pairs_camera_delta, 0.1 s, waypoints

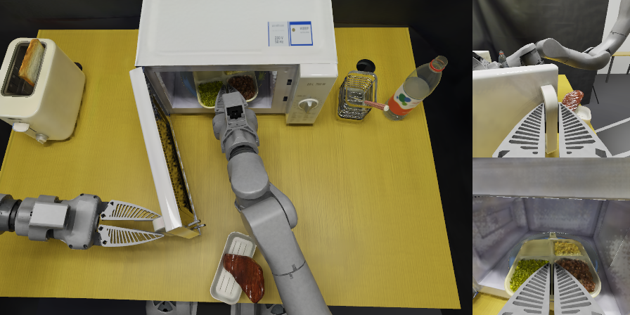R -25 -176 789, -16 -71 69, 98 -19 3, 4. L -158 139 606, 96 14 24, -6 95 -31, 23. Base. Camera 797, -3 -31 -95

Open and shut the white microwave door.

R: position x=-3 y=-11 z=+3 rotation rx=+0.4 ry=-0.6 rz=-0.4 grip=-4 | L: rotation rx=+0.0 ry=+0.1 rz=-0.1 grip=-23 | base forward=+0 left=+0 turn_left=+0.0
